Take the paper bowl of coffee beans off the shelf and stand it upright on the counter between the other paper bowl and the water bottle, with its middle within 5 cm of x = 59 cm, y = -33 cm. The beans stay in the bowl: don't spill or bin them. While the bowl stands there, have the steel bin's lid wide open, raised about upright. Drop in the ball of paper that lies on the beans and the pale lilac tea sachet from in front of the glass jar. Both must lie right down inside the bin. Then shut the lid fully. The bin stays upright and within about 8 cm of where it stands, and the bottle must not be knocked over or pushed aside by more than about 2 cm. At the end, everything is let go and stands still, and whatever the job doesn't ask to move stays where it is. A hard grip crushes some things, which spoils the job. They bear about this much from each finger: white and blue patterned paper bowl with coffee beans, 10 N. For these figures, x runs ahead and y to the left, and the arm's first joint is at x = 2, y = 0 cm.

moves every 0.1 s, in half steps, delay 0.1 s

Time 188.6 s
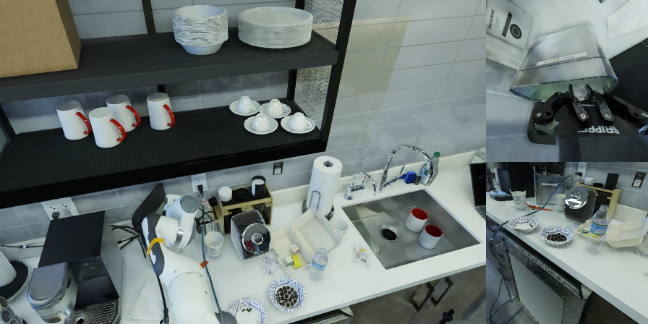C538 R407768476449579535443500418036e473716338

R499488508503502507490
R499488508503502507490
R499490506503500505490
R500492502
R500494500
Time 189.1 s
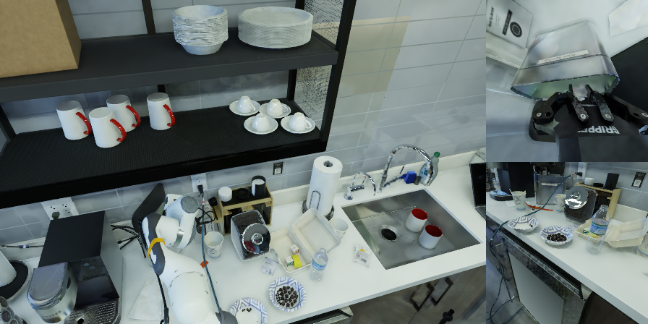C538 R407767477448577536442500418036e473716338

hold
hold
hold
hold
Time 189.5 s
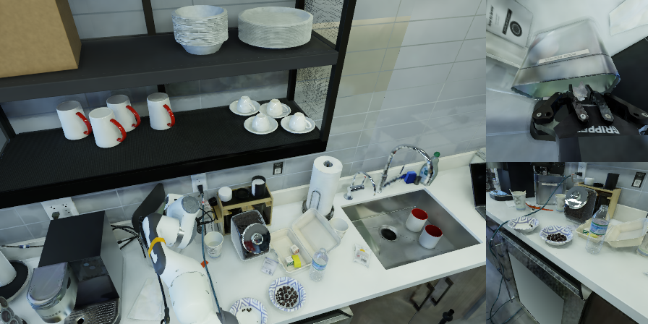C538 R407766477448577537442500418036e473716338

hold
hold
R500498498500500500540
R502500498500500500540
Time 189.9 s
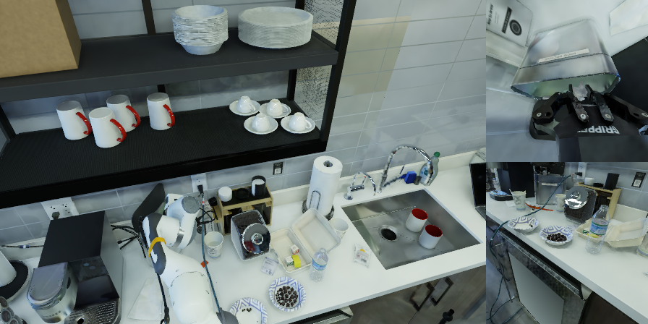C538 R407766477447577537443500418036e473716338

R502500498500500500540
R502502498500500500540
R502502498498500500533
R502502498498500500520
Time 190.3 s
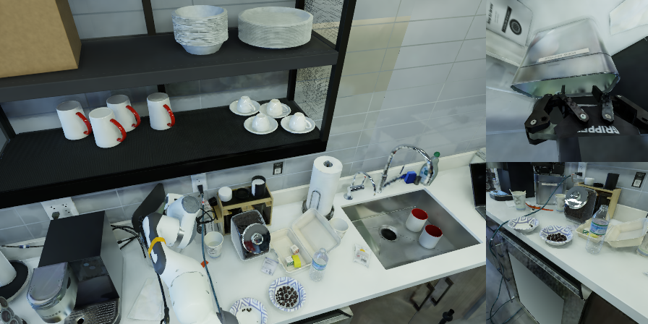C538 R407766477447577537443500418074e473716338

R502502498498500500508
R501502496
R501502496
R501502496
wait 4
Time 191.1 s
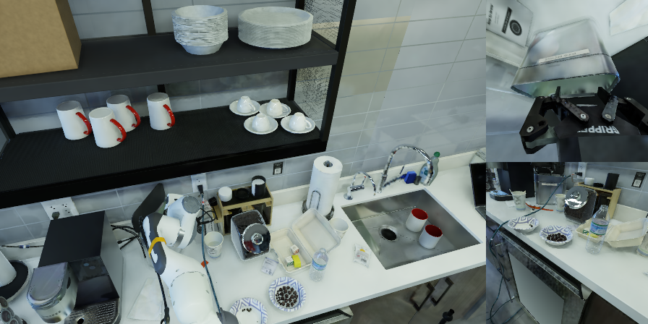C538 R407766477447577536443500418089e473716338

hold
hold
R502494498
R505490497
R512478492
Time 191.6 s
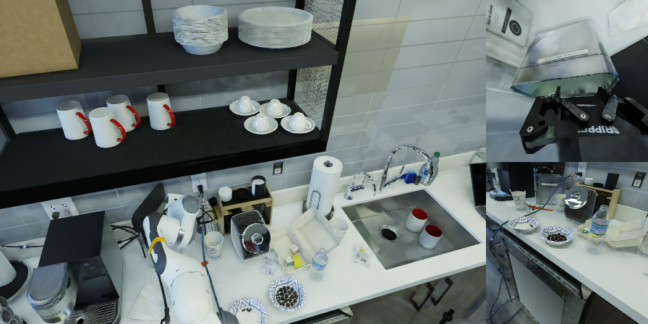C538 R407766476447577536443500418089e474715338

R519468487
R535456478500504500500
R548448470500506500500
R575454459498514500500
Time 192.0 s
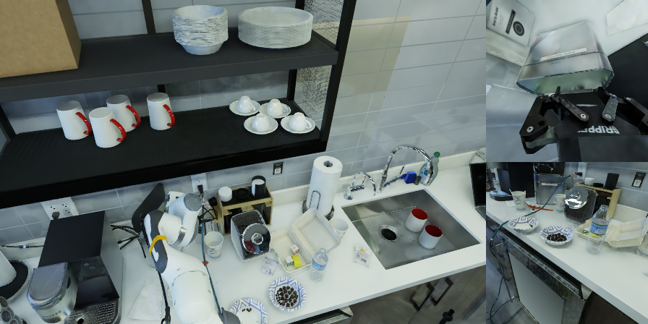C538 R410761475447577536443499418089e475711336

R594462450498520498500
R621480441498532498500
R638496432496540497500
R652510422494548499500
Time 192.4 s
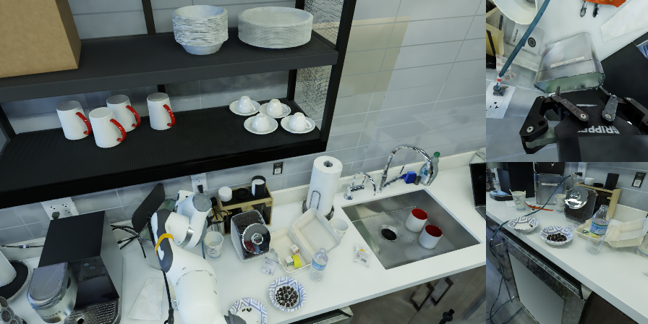C538 R426755469452577542433499425089e480697326

R660516415494552499500
R662518414496554497500
R660516413496554497500
R659516417497554495500
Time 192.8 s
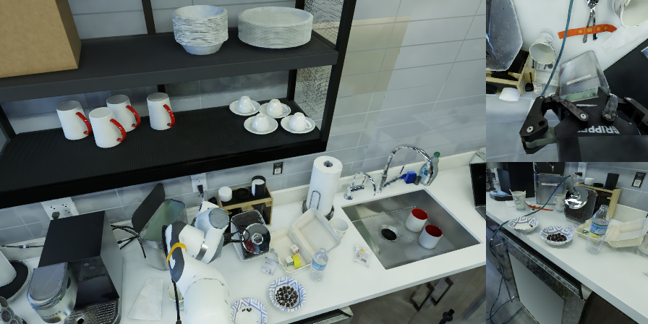C538 R451758458464579550416496445089e487684312

R658516423497554493500
R654520436497554493500
R650526448497556495500
R645538465499556496500
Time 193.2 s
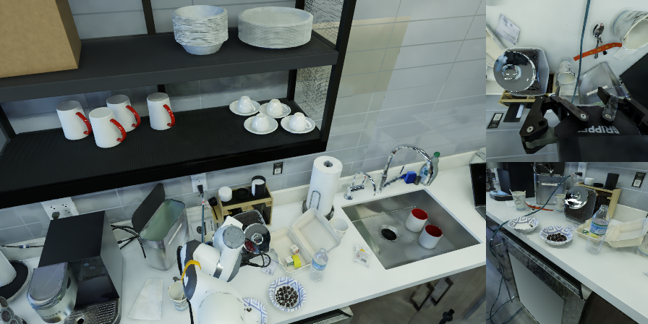C538 R477763447480582554404495471089e492678302

R642546481499558494500
R639554495501560494500
R637558507501560494500
R633560516501558492500
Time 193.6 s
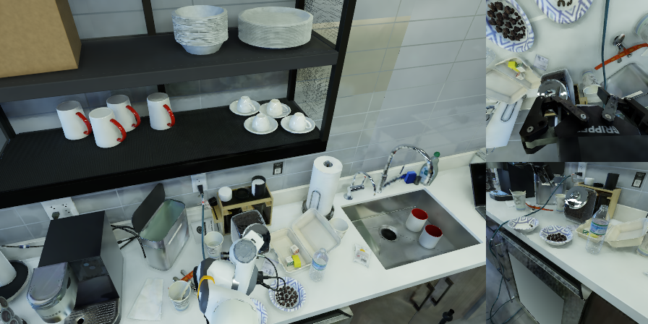C538 R497772441495584553400495499089e495677300

R633564526502558490500
R617566538502550490500
R603568547504544489500
R577566559504532487500
